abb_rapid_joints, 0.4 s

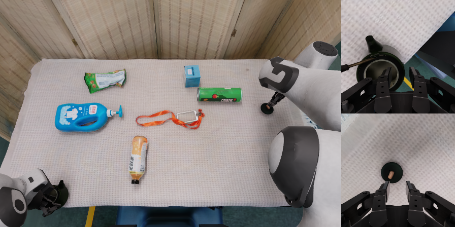R joints -4 30 -18 -108 13 137 61, 590 -481 105, 0 0 -100, -71 71 0, 30. L joints 24 -10 21 -173 8 154 36, 192 422 61, -12 -12 -98, -68 -71 17, 33. Camera 188 -35 880, 41 1 -91, -1 -100 -1
T_ROB_R: MoveAbsJ [-4.3,30.3,-17.9,-108.2,12.9,136.6,60.5], vmax, fine, tool0;
T_ROB_R: g_MoveTo 29.9;
T_ROB_L: MoveAbsJ [23.9,-9.5,21.4,-173.3,7.9,154.1,36.0], vmax, fine, tool0;
T_ROB_L: g_MoveTo 32.6;

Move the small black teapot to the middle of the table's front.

T_ROB_R: MoveAbsJ [-2.7,33.0,-19.8,-106.2,15.5,136.7,72.5], vmax, fine, tool0;
T_ROB_R: g_MoveTo 29.8;
T_ROB_L: MoveAbsJ [23.9,-9.5,21.4,-173.2,7.9,154.0,36.0], vmax, fine, tool0;
T_ROB_L: g_MoveTo 0.0;
